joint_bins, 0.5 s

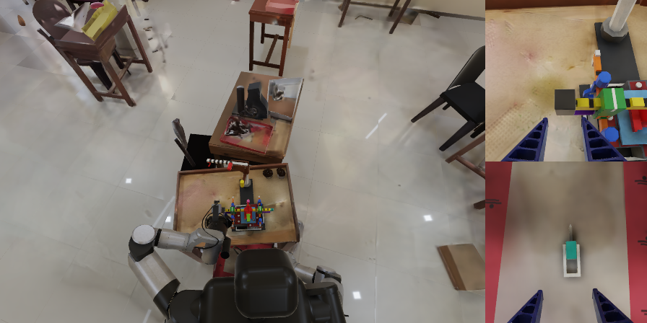R joints -21 -24 66 -73 -39 32 -120, 198 -18 -168, 9 49 -87, 98 -19 -1, 45. L joints -79 63 -91 -138 22 80 -19, 405 133 193, 73 -6 -68, -4 -100 4, 32. Camera 51 19 1338, 50 -1 -87, -4 -100 -2

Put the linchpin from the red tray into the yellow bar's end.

120 152 132 169 127 113 121 111 128 128 128 128 128 128 128 80
